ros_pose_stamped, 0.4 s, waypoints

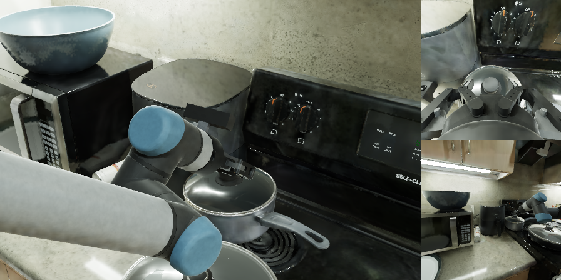R 749 -79 200, 77 -3 -64, -2 -100 3, 85. Camera 48 -459 700, 75 45 -48, 52 -86 0
pose: {position: {x: 0.7490, y: -0.0791, z: 0.2002}, orientation: {x: 0.905, y: -0.005, z: 0.425, w: 0.016}}
gripper: {position: 0.0849}

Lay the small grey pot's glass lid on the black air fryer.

pose: {position: {x: 0.7490, y: -0.0791, z: 0.2002}, orientation: {x: 0.904, y: -0.006, z: 0.427, w: 0.017}}
gripper: {position: 0.0450}
